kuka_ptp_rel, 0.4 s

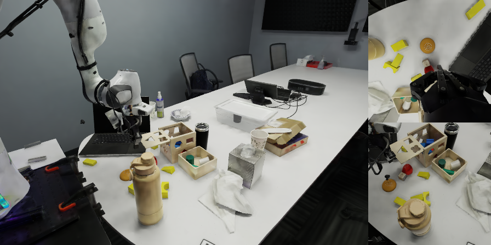R joints 12 33 0 -136 -5 168 24, 465 100 116, -2 -1 -100, 16 99 -1, 0. Camera 124 -655 630, 57 69 -44, 76 -64 -1

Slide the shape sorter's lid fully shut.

PTP_REL {A1 -2.63, A2 3.67, A3 0.68, A4 9.48, A5 0.08, A6 -5.68, A7 -2.11}
